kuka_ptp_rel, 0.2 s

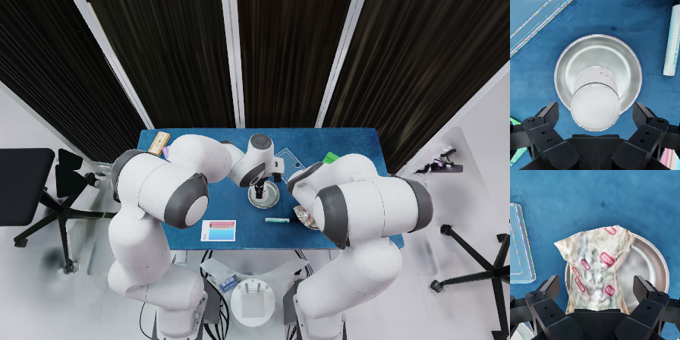R joints 21 4 -14 -165 55 173 -35, 347 -261 47, 12 9 -99, -83 -53 -15, 85. L joints -13 15 -20 -137 10 151 5, 417 -25 83, 0 0 -100, -100 0 0, 85. Camera -119 -9 1199, 48 0 -88, 2 -100 1

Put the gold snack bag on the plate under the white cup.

R: PTP_REL {A1 -0.39, A2 0.27, A3 0.49, A4 0.17, A5 0.30, A6 0.07, A7 -0.23}
L: PTP_REL {A1 -0.01, A2 -0.02, A3 0.02, A4 0.00, A5 -0.03, A6 0.00, A7 0.05}
